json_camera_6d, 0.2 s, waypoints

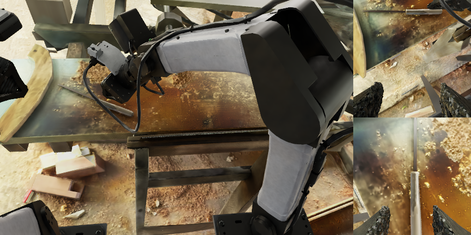R -164 -72 629, -62 21 76, 42 -72 55, 42. L -275 -53 403, 15 19 97, 90 37 -22, 56. Camera 585, 5 -57 -82
{"right": {"position": [-0.164, -0.072, 0.629], "rotation": [-0.658, -0.661, -0.361, 0.425, -0.722, 0.546], "gripper": 0.042}, "left": {"position": [-0.275, -0.053, 0.403], "rotation": [0.397, -0.911, 0.116, 0.905, 0.367, -0.216], "gripper": 0.056}}

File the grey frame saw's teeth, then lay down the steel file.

{"right": {"position": [-0.167, -0.074, 0.630], "rotation": [-0.654, -0.660, -0.370, 0.422, -0.724, 0.546], "gripper": 0.042}, "left": {"position": [-0.275, -0.053, 0.403], "rotation": [0.397, -0.911, 0.116, 0.905, 0.367, -0.216], "gripper": 0.057}}
